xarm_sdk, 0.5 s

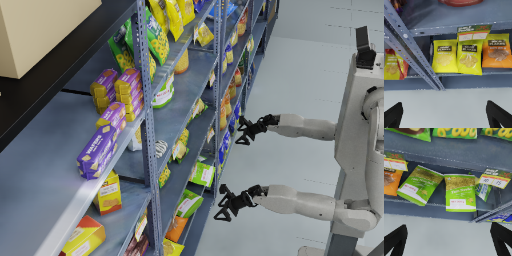R 605 -285 -267, 78 -7 -62, 4 -99 17, 89. L 598 280 -272, 78 6 -62, -3 -99 -14, 89. Base. Camera 341 1769 1294, 20 -78 -59, -97 -25 0
right.set_servo_cartesian([605.1, -285.1, -266.7, 165.0, -50.3, 13.9])
right.set_gripper_position(845)
left.set_servo_cartesian([597.5, 280.3, -272.1, -167.5, -50.3, -11.4])
left.set_gripper_position(839)
base.move(0.0, 0.0, 0.0)

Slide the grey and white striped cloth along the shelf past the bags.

right.set_servo_cartesian([605.1, -285.1, -232.1, 165.0, -50.3, 13.9])
right.set_gripper_position(842)
left.set_servo_cartesian([597.5, 280.3, -237.6, -167.4, -50.3, -11.5])
